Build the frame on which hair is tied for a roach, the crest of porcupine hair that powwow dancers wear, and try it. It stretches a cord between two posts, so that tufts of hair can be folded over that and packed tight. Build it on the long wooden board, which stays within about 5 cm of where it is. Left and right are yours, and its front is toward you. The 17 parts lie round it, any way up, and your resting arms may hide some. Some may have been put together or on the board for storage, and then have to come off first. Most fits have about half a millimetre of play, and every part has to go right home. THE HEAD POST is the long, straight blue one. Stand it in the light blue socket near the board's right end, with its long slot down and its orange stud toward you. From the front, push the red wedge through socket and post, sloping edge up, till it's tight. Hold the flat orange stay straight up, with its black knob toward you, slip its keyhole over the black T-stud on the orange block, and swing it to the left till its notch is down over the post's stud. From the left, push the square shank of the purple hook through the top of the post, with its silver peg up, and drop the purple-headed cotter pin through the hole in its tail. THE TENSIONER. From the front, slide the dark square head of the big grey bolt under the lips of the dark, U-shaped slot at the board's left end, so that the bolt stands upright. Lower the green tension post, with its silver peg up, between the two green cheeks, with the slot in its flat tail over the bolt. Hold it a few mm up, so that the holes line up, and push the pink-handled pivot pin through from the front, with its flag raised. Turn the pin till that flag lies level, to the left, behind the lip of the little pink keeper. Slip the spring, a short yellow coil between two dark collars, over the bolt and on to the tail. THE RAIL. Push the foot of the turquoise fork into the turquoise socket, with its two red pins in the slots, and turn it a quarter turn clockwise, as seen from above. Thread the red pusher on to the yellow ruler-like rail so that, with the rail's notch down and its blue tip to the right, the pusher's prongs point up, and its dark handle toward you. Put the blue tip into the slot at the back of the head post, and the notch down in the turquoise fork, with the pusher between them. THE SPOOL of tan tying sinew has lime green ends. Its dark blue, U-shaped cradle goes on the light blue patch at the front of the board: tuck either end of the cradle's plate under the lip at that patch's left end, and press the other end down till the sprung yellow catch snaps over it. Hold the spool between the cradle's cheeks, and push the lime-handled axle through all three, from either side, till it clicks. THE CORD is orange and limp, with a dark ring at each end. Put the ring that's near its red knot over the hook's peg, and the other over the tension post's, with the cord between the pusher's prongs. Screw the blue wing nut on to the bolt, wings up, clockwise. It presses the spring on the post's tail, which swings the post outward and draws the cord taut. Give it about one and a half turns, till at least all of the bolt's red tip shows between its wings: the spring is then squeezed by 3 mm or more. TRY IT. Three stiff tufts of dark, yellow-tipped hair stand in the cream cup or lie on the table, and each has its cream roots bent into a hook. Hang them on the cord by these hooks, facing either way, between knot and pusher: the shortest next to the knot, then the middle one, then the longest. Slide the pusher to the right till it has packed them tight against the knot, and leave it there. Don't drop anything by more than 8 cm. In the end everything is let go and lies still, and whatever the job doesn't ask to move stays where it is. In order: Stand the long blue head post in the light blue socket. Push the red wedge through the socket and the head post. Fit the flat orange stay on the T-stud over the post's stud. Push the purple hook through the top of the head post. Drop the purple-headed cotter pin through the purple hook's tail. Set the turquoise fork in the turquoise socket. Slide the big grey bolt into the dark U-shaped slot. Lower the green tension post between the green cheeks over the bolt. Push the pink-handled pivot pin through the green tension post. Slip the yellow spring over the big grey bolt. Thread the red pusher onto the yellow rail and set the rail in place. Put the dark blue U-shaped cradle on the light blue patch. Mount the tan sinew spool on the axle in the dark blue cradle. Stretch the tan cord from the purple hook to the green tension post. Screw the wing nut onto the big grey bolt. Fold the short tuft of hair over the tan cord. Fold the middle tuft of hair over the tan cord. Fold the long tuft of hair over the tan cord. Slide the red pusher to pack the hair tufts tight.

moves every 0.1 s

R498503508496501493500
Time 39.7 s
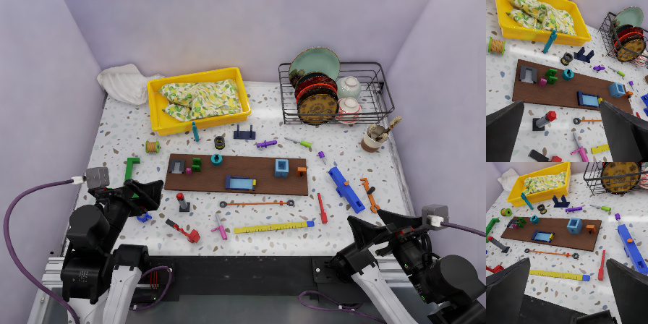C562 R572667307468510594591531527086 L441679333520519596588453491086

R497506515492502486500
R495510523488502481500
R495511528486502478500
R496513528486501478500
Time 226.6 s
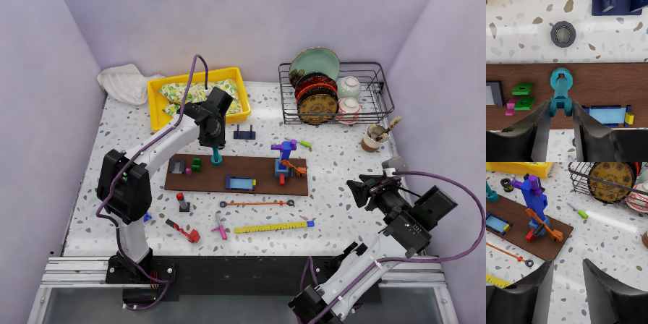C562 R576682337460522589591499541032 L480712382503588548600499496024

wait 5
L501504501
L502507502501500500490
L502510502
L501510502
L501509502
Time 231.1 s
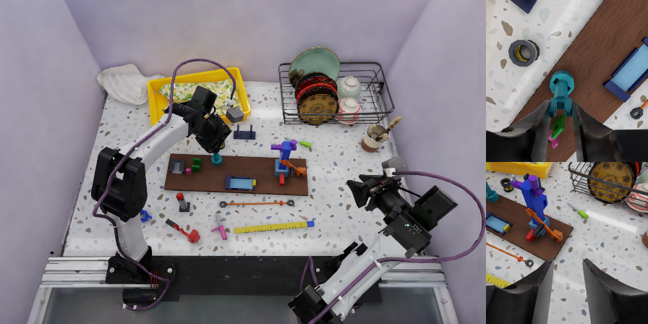C562 R576682337460522589591499541032 L481717382541587527556500417024

L499504493497529501490
L499504493497528502490
L498504492497528501490
L498504492497528501490
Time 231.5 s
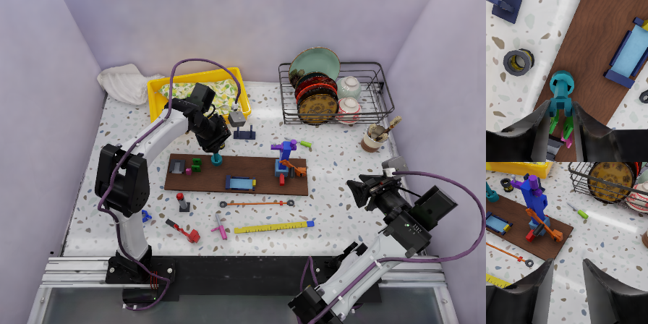C562 R576682337460522589591499541032 L481717382546587517535500406024

L497504492497528501490
L497504492497528501490
L496504491497528501490
L496504491497528501490
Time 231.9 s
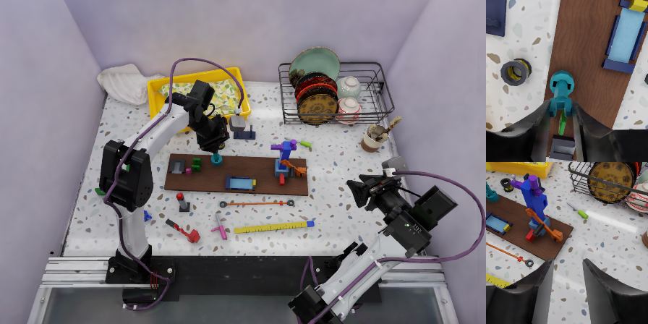C562 R576682337460522589591499541032 L481717382548587507516499401024

L496504492497528501490
L496503495497524501490
L497503498498520501490
L497503499498515501490
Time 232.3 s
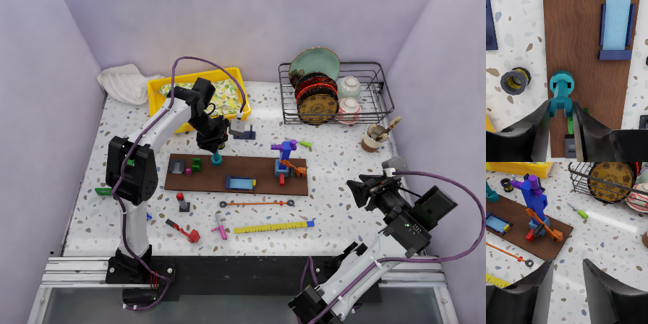C562 R576682337460522589591499541032 L481717381548587496495499400024

L497503499499511501490
L497503499499508500490
L497503499500508500490
L497503499500508500490
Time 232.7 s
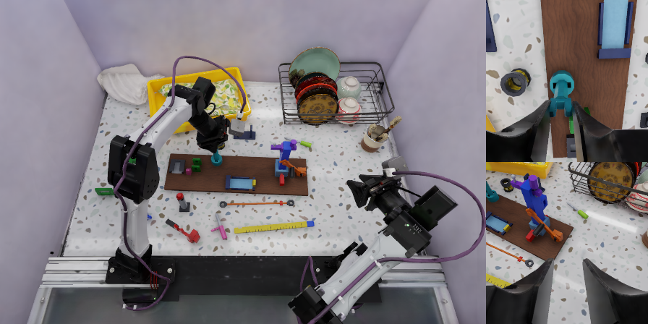C562 R576682337460522589591499541032 L481717382548587495493498400024

L497503499500508500490
L497503499500507500490
L497503499500506501490
L497503500501505501490
